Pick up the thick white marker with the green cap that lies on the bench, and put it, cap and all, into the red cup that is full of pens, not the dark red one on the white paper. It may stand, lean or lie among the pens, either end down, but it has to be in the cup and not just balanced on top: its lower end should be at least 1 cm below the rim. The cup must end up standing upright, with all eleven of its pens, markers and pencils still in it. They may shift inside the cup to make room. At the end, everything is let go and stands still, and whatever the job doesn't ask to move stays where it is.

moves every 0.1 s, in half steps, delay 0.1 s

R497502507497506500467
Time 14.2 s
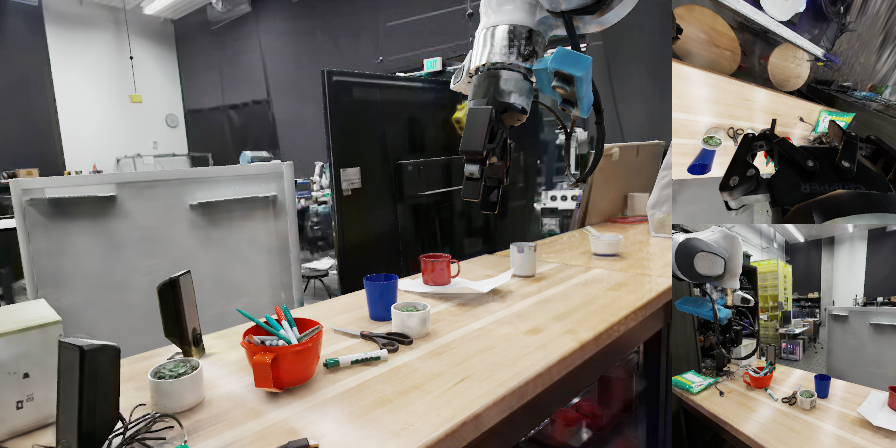C508 R544518385475595482449471419087e641450308

R495504511494512499467
R489508525488528497470
R485510541482542498481
R479514552478550496491
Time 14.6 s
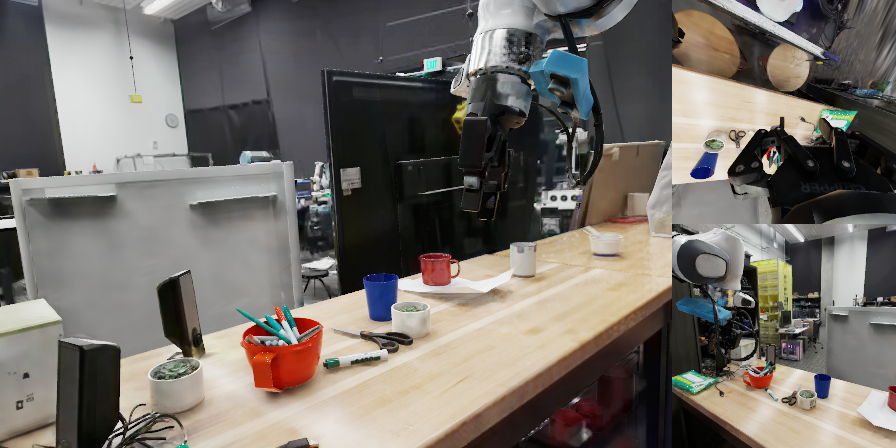C508 R543520386474595481442469425054e639448309

R477516561475554496500
R475518565475554496500
R474520566474556494500
R473522569474556494500
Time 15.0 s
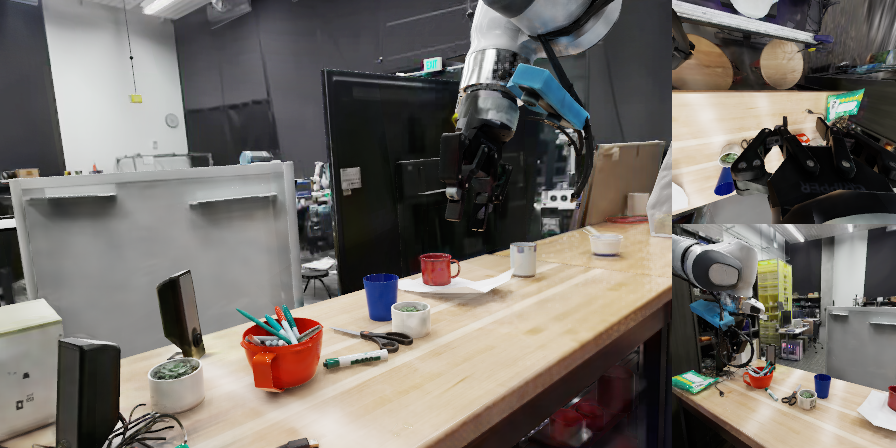C508 R541523394470593477425462446054e631442314

R473524569474556494500
R473526572474556494500
R473528572474556494500
R473532572475556496500
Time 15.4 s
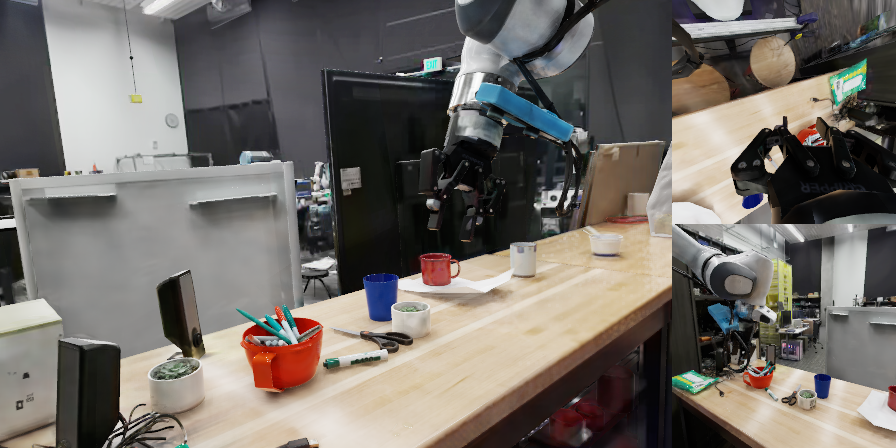C508 R537528402466591475413460473054e622436321

R473534572475556496500
R474536570472554495500
R474538570472554495500
R474538570474556494500
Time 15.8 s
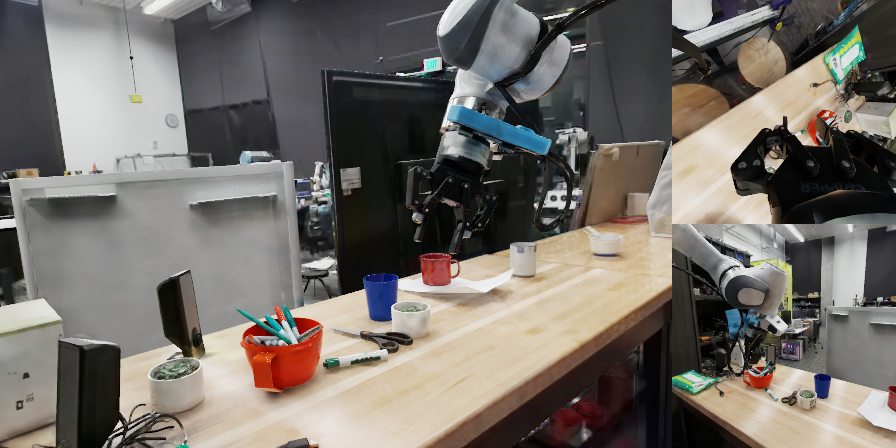C508 R534534410461588473409459501054e614432330

R474540570474556494500
R476542569474556494500
R475542568475556496500
R476544566475556496500
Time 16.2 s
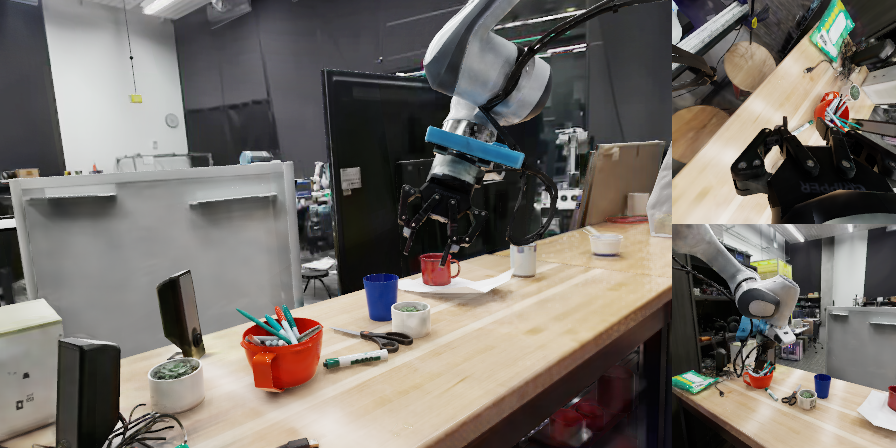C508 R531539417456586474411463526054e608430339

R475544565474556494500
R477544564474556494500
R477544561474556494500
R478546558475556496500
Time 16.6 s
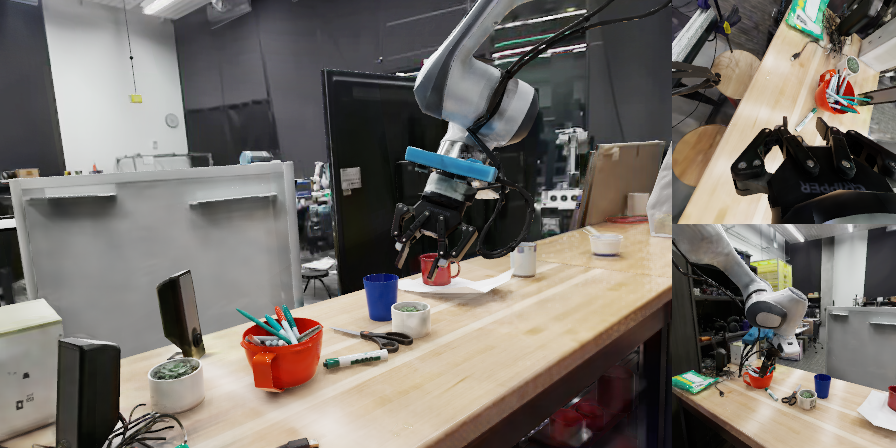C508 R528547426451584476422471556054e600430348

R479546557475556496500
R480544551475556496500
R482544550474554494500
R481542546474554494500
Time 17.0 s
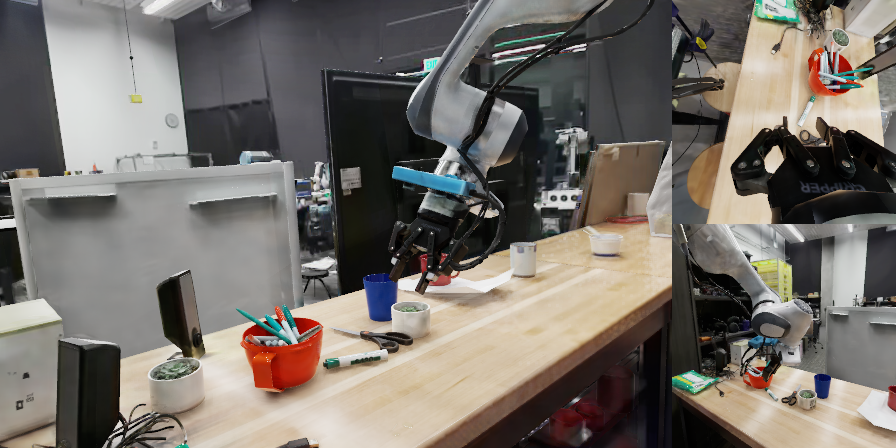C508 R526554432447582480439480577054e595431356

R482540543475554496500
R485528533483542497500
R484526526483538497500
R484522522483536497500
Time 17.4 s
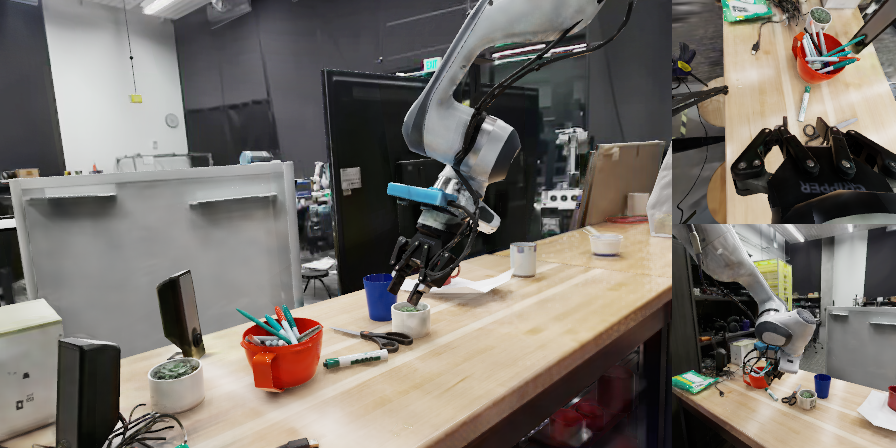C508 R525560436445582483455489589054e591432360

R482516520486532498500
R483516517488530497500
R482516516489528498500
R483512515490524500500
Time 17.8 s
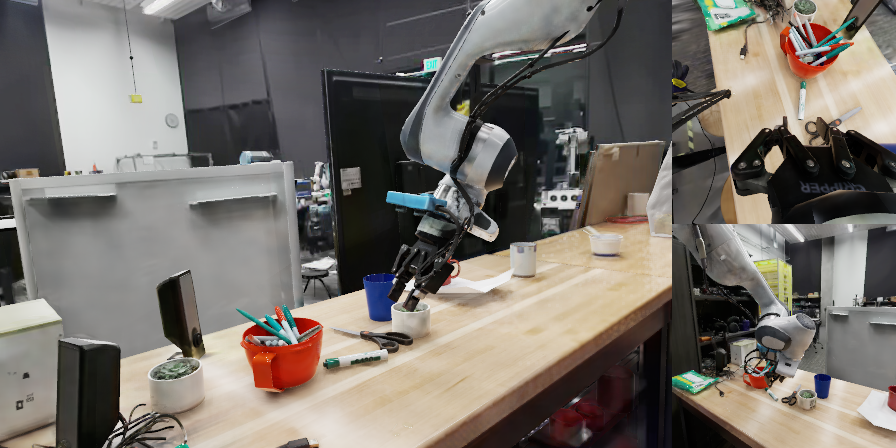C508 R524563437444582485468495595054e589433363

R484514512493516500500
R487514512496512501500
R487516512497508500500
R487510509499506498500
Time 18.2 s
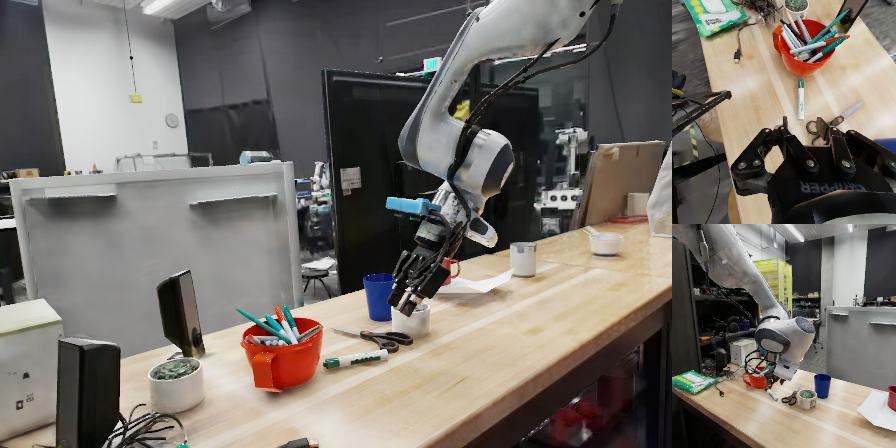C508 R523565438443581486475499597054e587434364

R487506509
R487500509
R490498510
R490498510
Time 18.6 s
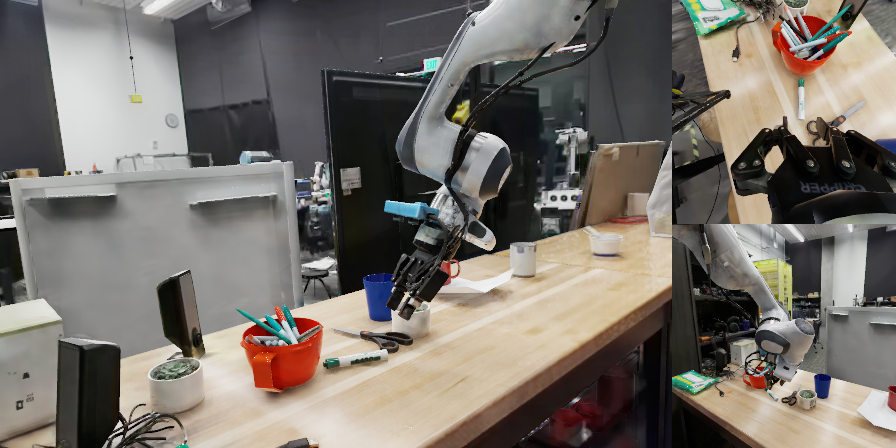C508 R523566438444582486474499597054e587434365

R491498509
R491498509
R494500505
R497500502
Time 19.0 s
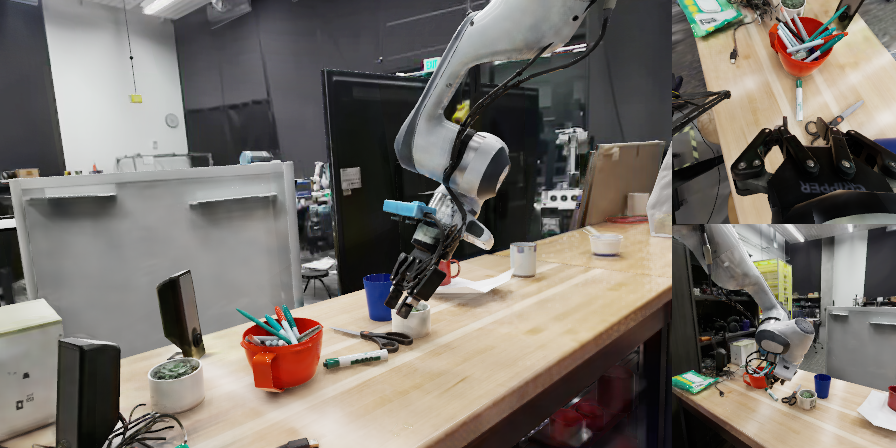C508 R522566439443581487476499597054e586434365

hold
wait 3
R493508500
R487518502
R472542503
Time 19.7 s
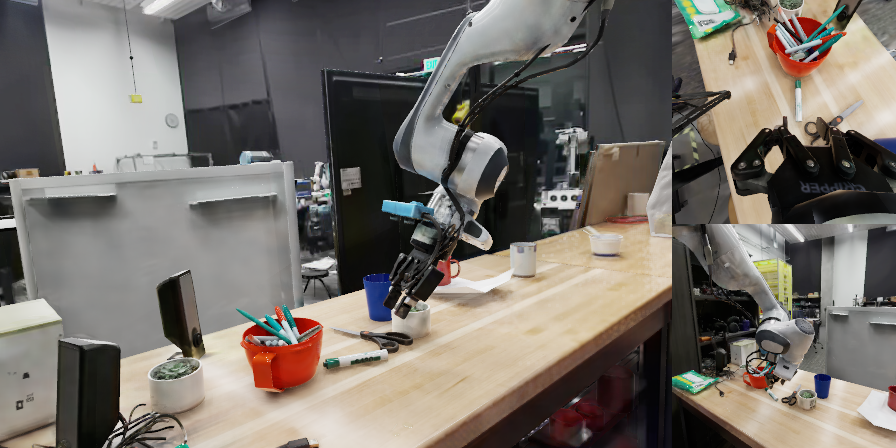C508 R521567439443581487477499597054e585435367

R464560504
R469556505
R474558504
R477554506
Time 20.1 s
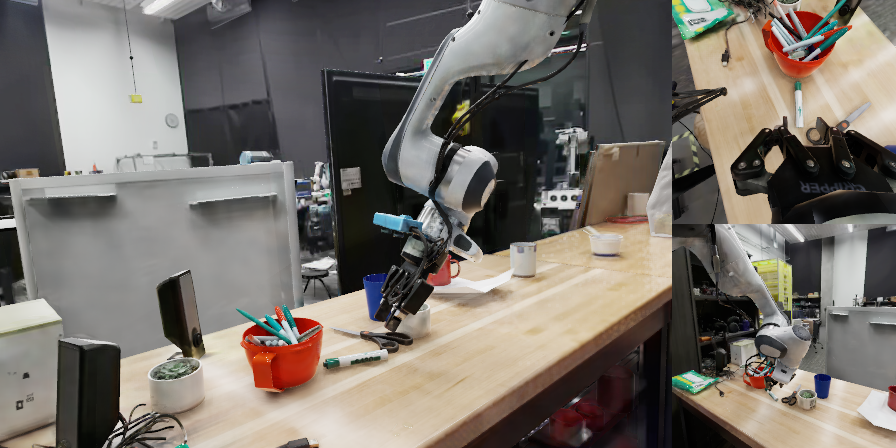C508 R516573438443581487479501598054e581437370

R480548507504496502500
R485540506504496502500
R487534507504496502500
R489528505504494502500
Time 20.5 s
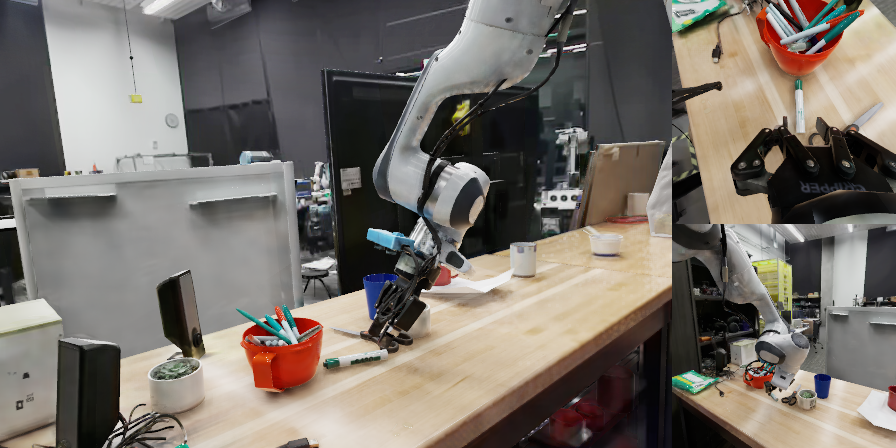C508 R513580439443581487479501598054e576440374

R491524504504494502500
R492522503504494502500
R495522504506496501500
R497520502506496501500
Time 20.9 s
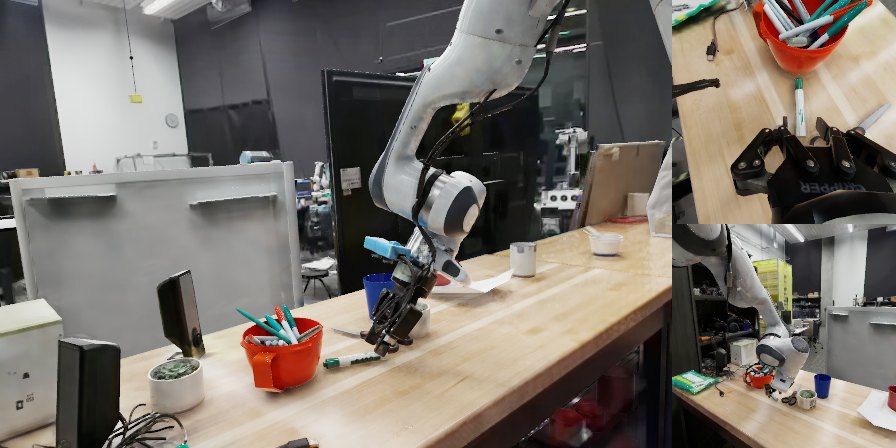C508 R512583439443581487479501598054e574442377

R496520501506496501500
R497514502504494502500
R500508503504494502500
R501504504504494502500
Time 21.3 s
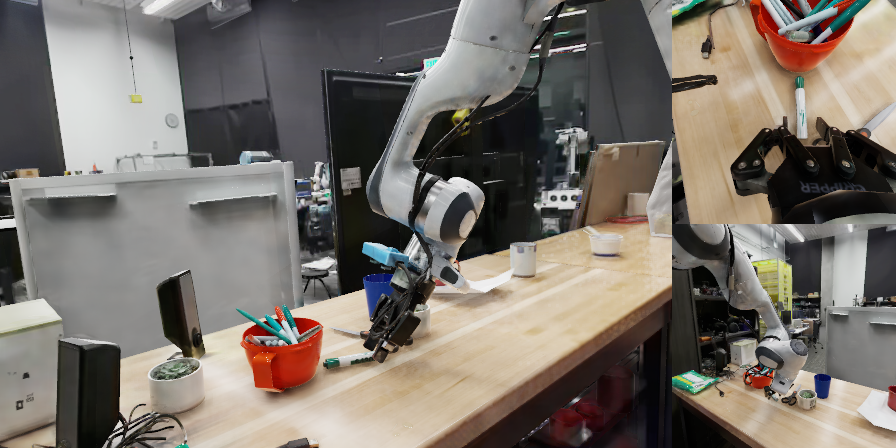C508 R511586439443581487479501598054e573443378

R502502503504494502500
R501500502504494502500
R503500500504496502500
R503500500504496502460
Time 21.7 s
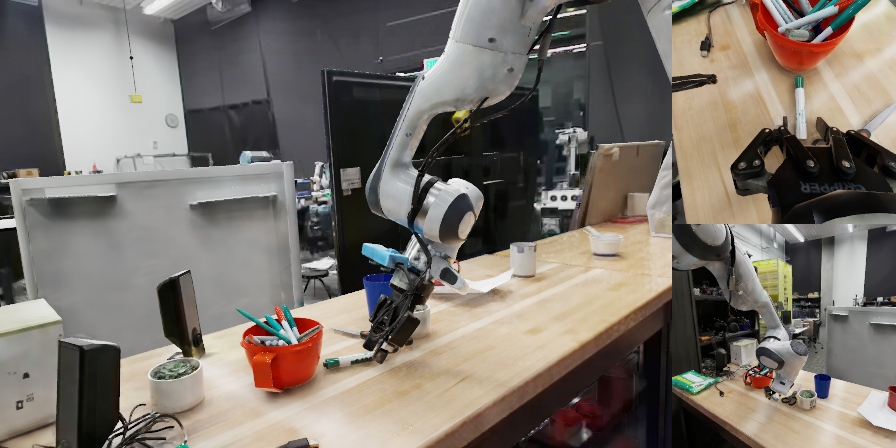C508 R511586439443581487478500598054e572444378

R503500500503498500460
R503500500500498500460
R503500500500500500460
R503500500500500500470
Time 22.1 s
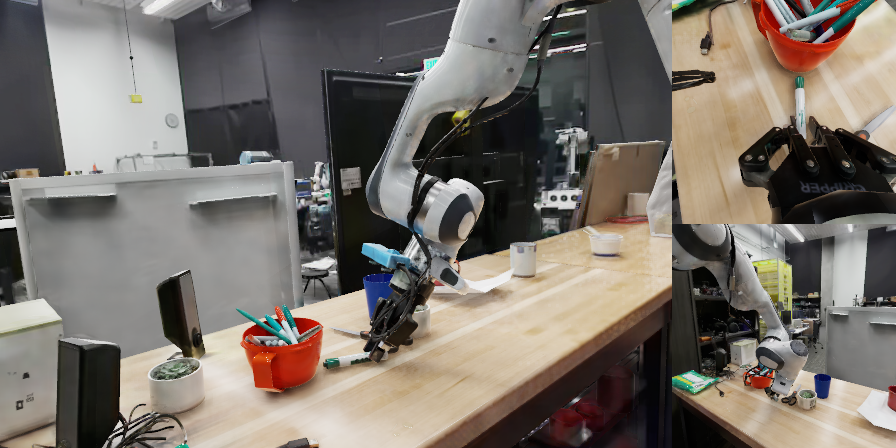C508 R511586439443581487477499597019e572444378

R503500500500500500481
R503500500500500500483
R503500500500500500483
R503500500500500500483
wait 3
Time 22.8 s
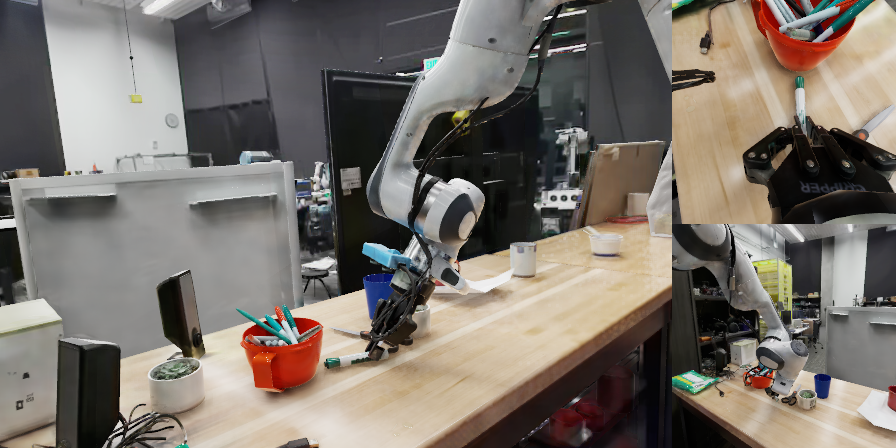C508 R511586439443581488477499597017e573443378

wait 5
R507488500500498497490
R516476501504496495490
R522456504514488485490
R528436505522482476490
R524414500527478468490
R519400492530478466490
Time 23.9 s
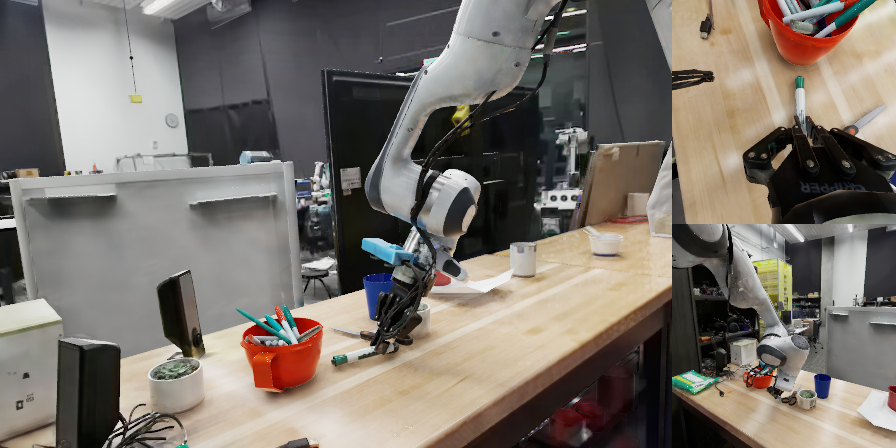C508 R514583442450586489469494595017e574442376

R511392485533478467490
R509390481533478467490
R505392479534478468490
R502394482532478469490
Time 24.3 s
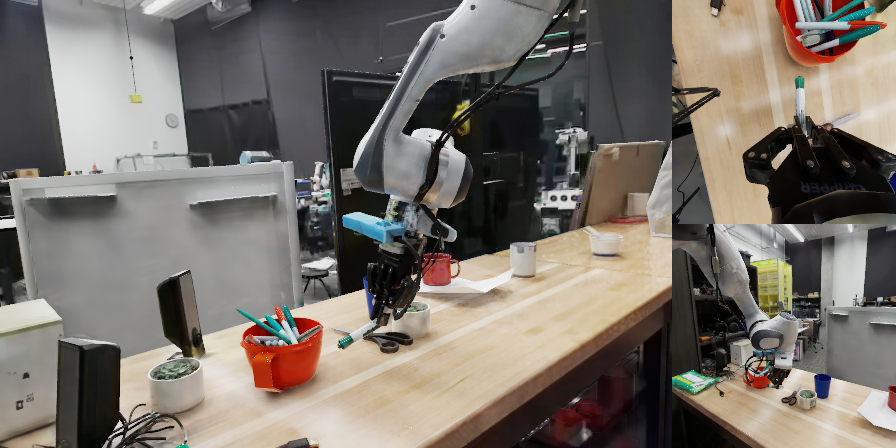C508 R515570443468595498453486587017e580436366

R494398482532478469490
R487400482532478469490
R478404479532478469490
R468406479531478468490
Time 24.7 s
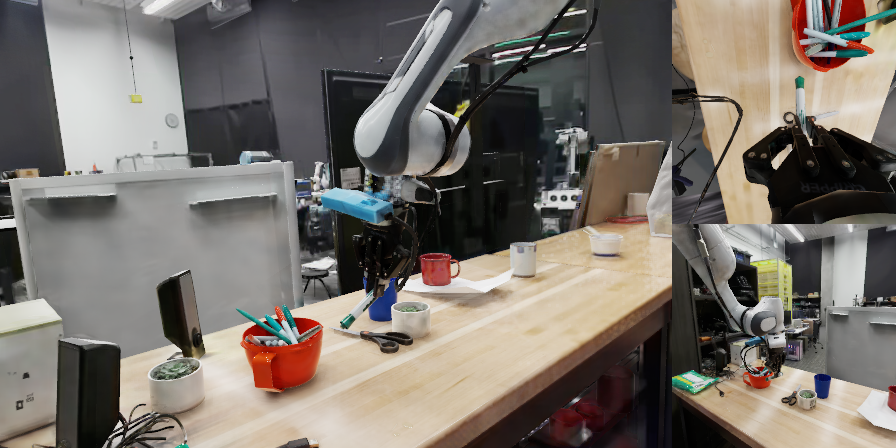C508 R514557442484598511438481576017e586433358

R457408482533478467490
R449412487533478467490
R439418490534478468490
R433424492534478468490
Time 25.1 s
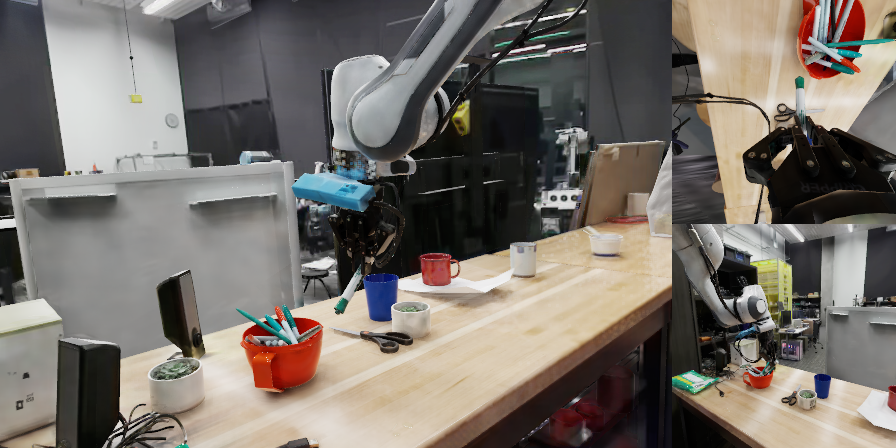C508 R507546439498597525425481563017e589431354

R425432492535478467490
R418440495535478467490
R406454496535478467490
R398464499535478467490
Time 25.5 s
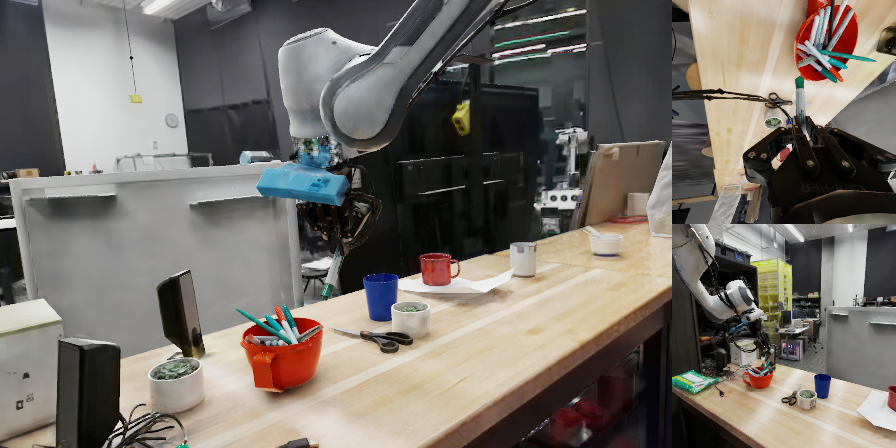C508 R497535436510589544412487547017e584432353

R391476500535478467490
R387482500535478467490
R411488503527486476490
R408494502526486478490
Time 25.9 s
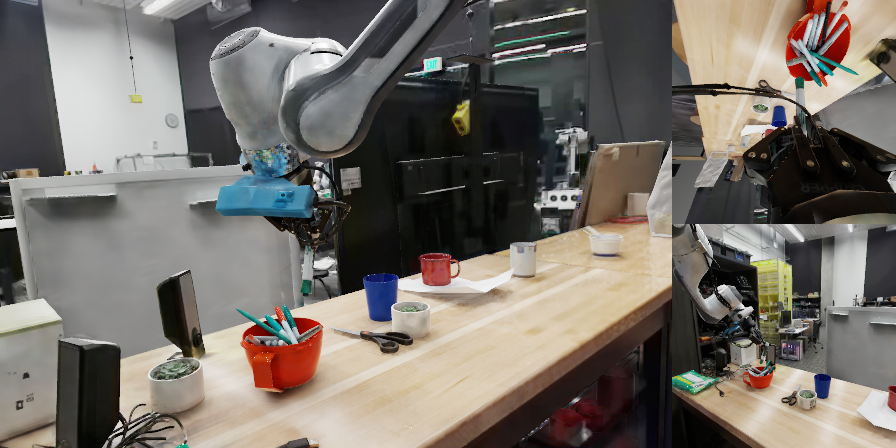C508 R485533434517580557406495534017e576434355

R405496502528484477490
R418496503524486482490
R416500496524488482490
R420502499524488485490
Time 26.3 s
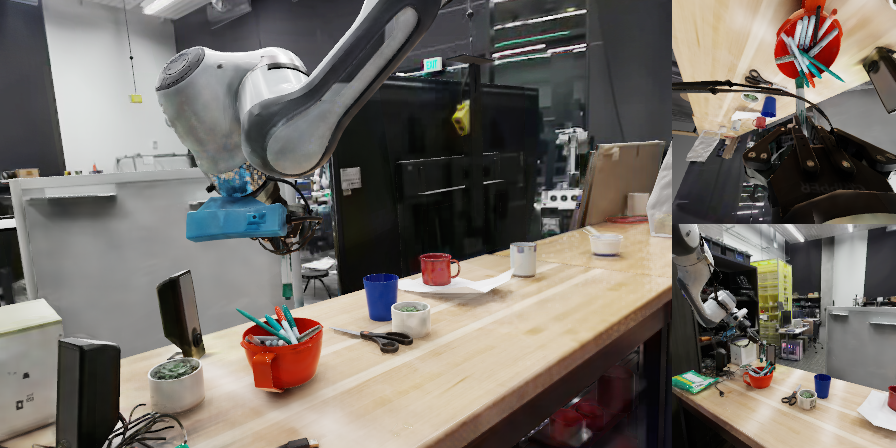C508 R475534434520572567403503525017e566439358

R424502501524488485490
R438500500519492492490
R446500500515494494490
R453498500514496495490
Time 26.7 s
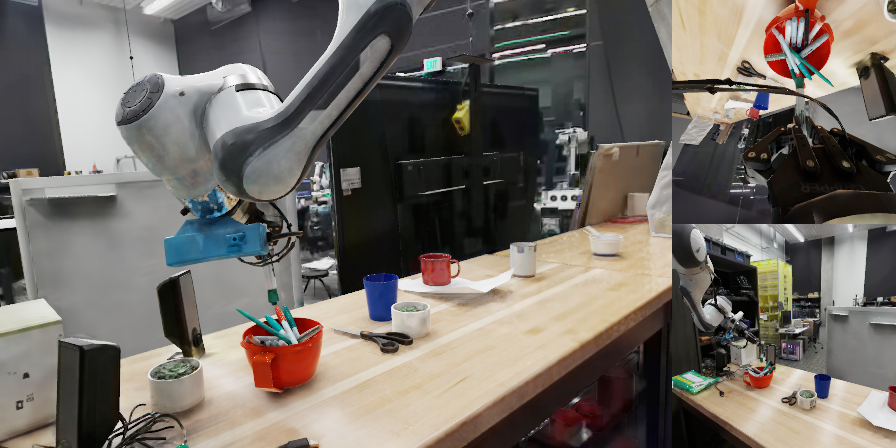C508 R467536433521564574402510519017e558443359

R454494498512496496490
R458494496510498497490
R459494498510498497490
R460496496509498499490
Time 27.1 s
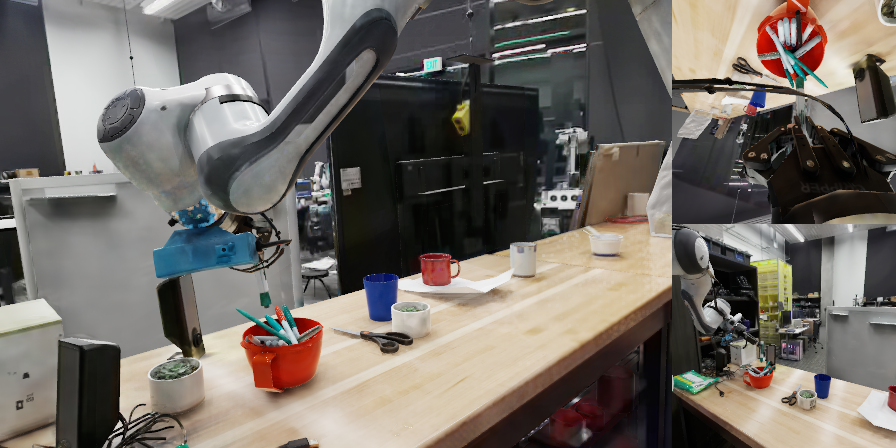C508 R463537433521561576402512518017e555446360

R462496498507498500490
R463496497507498503490
R470492497507498503490
R476490498506500501490
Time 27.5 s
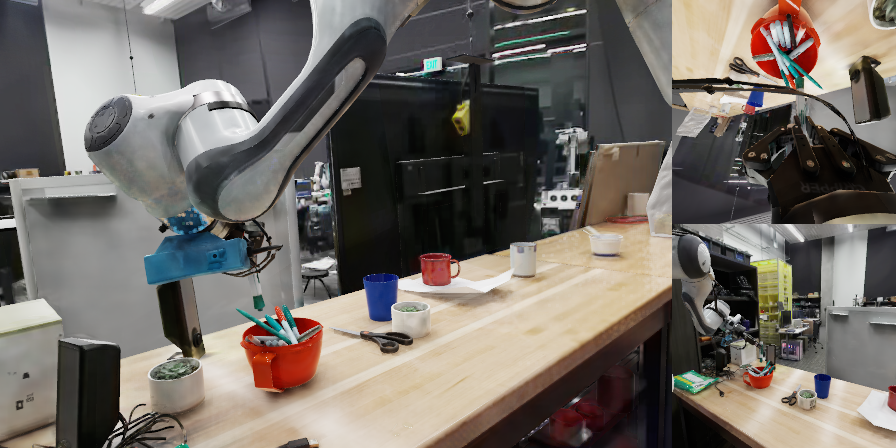C508 R461538433521561577402512517017e552447360

R480488497506500501490
R482488498506500501490
R483490497506500501490
R483490497506498501490
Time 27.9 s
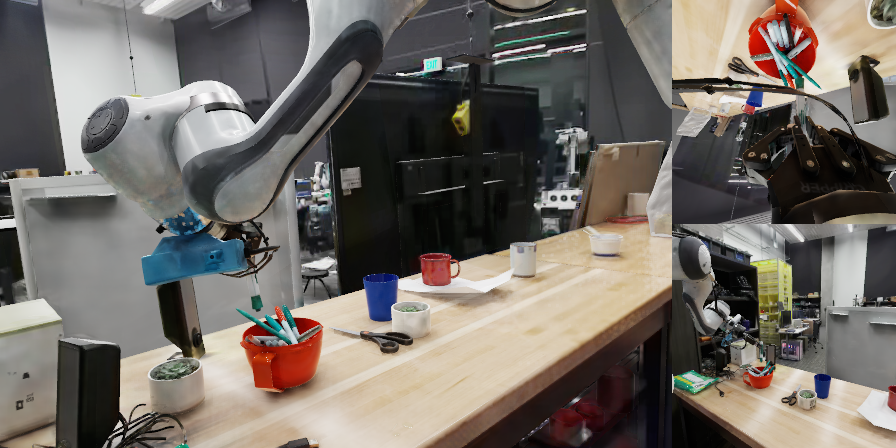C508 R460538433521560577402512518017e552448360

R485492496
R490494497
R494496499
hold
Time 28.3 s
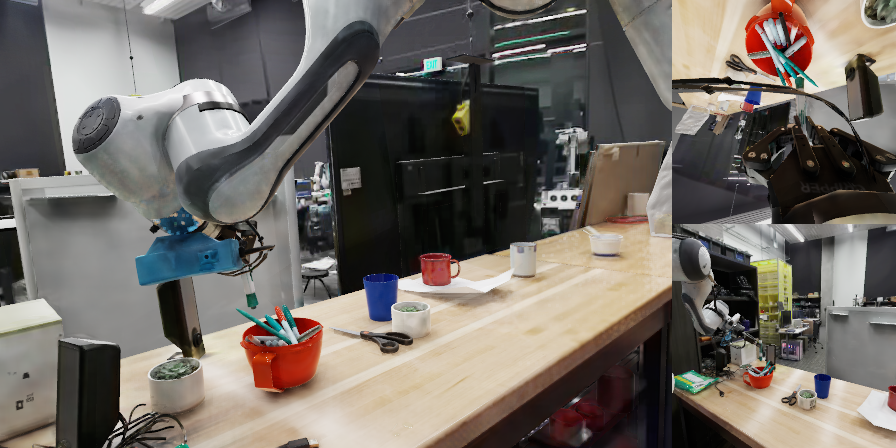C508 R458537432521559578402512517017e551448360

hold
hold
hold
hold
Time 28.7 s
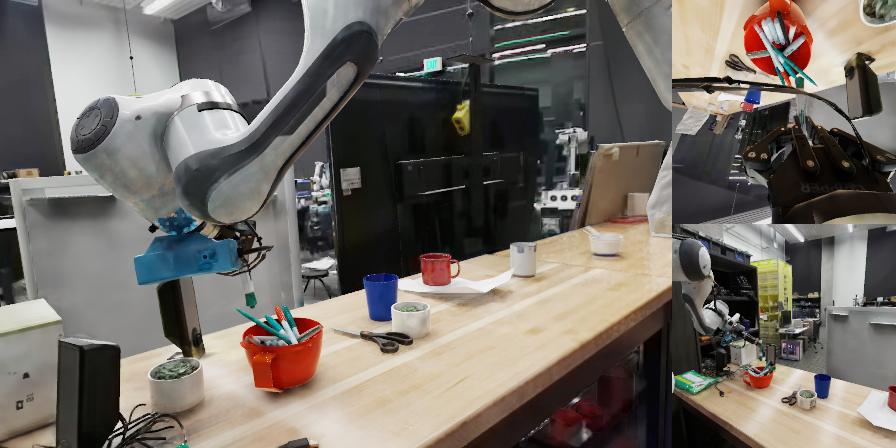C508 R458537432521559578402512517017e551448360

R500500500500494500490
R496500501497488500490
R499526498497484500490
R505554496494480499490
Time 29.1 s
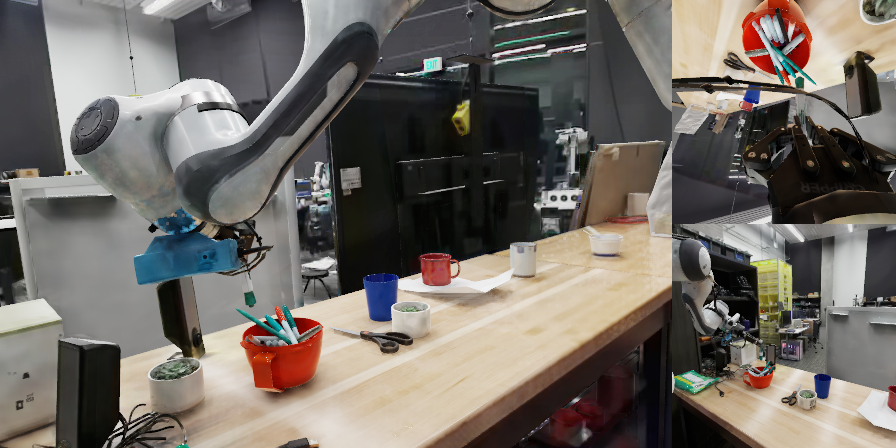C508 R457537433519558579402511516017e551449360

R514578495494484499490
R520590498496488501490
R518570497496492501490
R516564498497494502490
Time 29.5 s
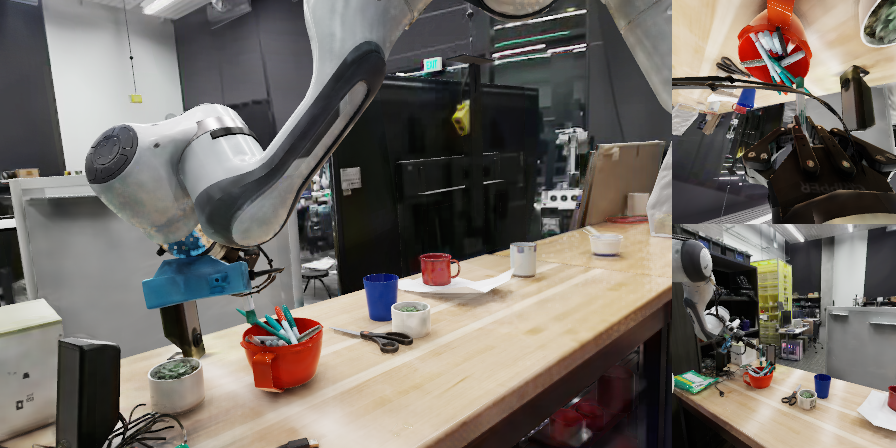C508 R457546432515559580401512509017e550449361

R513554498
R512550499
R512544499
R510538497
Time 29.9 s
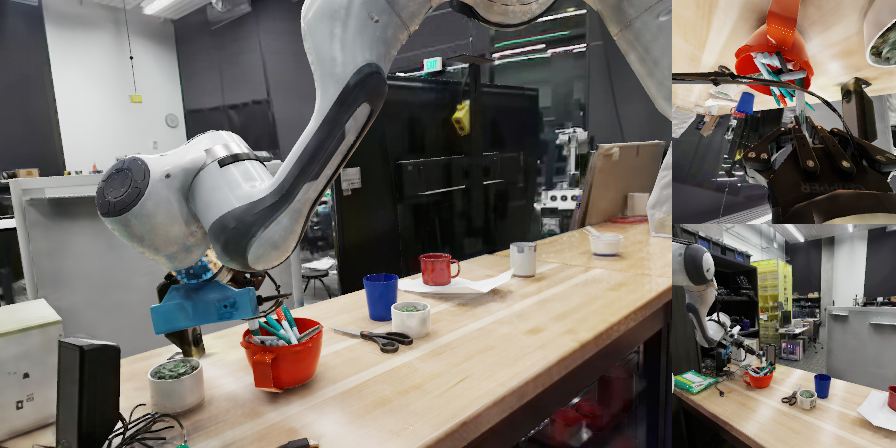C508 R458554432514559580401512509017e548451362

R510534497
R509528499
R509526499
R509524499
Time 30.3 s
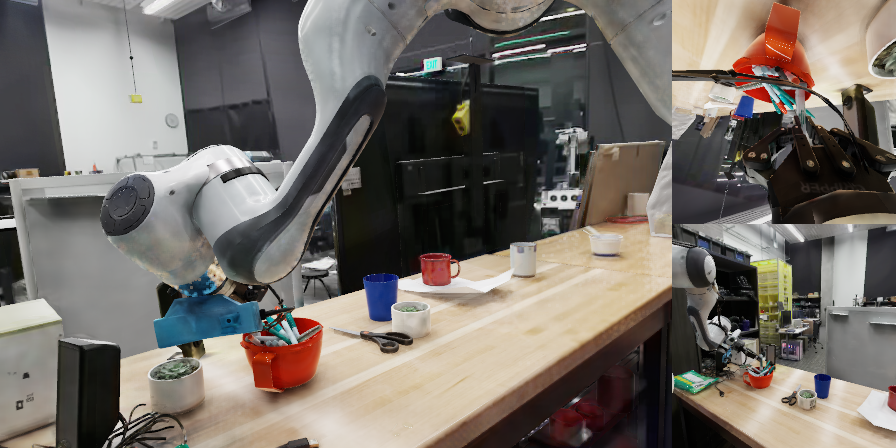C508 R459558432514559580401512509017e547453363

R510524497
R509526496
R508520497
R508514497
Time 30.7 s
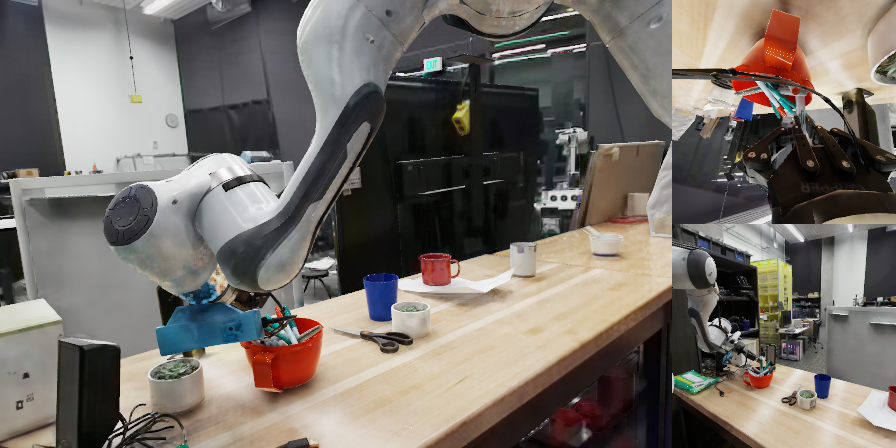C508 R459561432514559580401512509017e546453363

R506508498
R506506498
R506506498
R506506498
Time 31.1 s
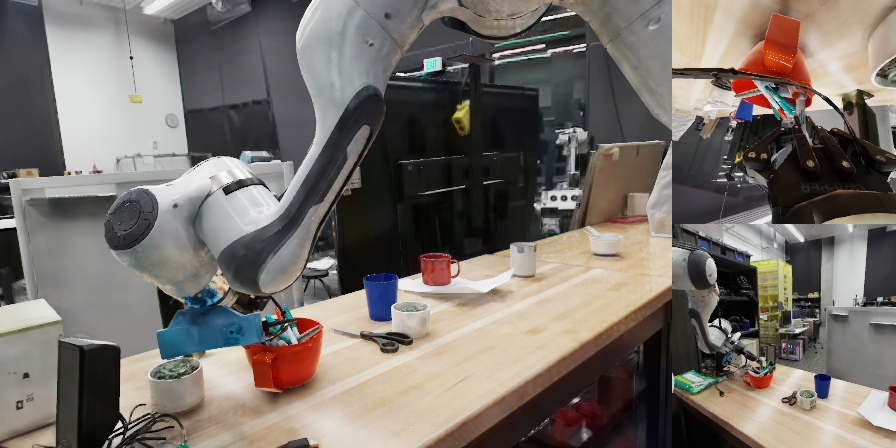C508 R459562432514559579401512508017e546454363

R508504497
R508500497
R506494495
R505490496
